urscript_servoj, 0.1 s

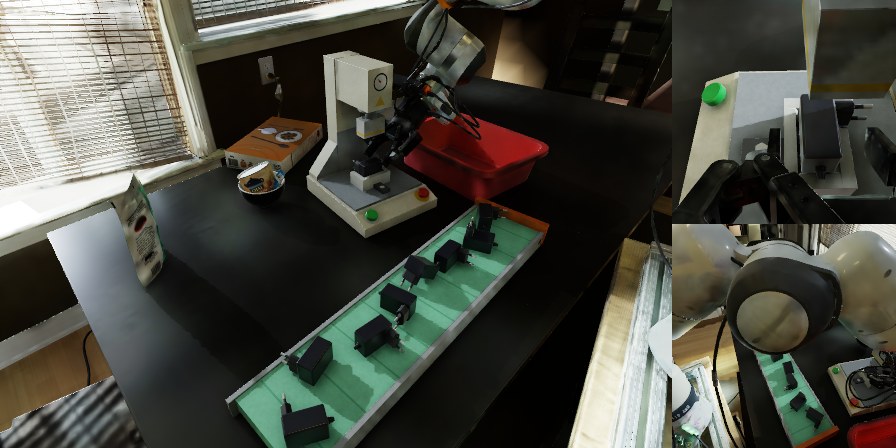R joints -32 56 -4 -78 55 104 48, 640 -223 110, 25 74 -63, 94 -34 -2, 62. Camera 191 502 535, 51 -63 -59, -80 -60 -4
servoj([-0.5528, 0.9741, -0.0776, -1.3667, 0.9550, 1.8231, 0.8294])
rq_move(74)

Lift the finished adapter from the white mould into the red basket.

servoj([-0.5393, 0.9597, -0.0789, -1.4038, 0.9593, 1.8664, 0.8035])
rq_move(75)
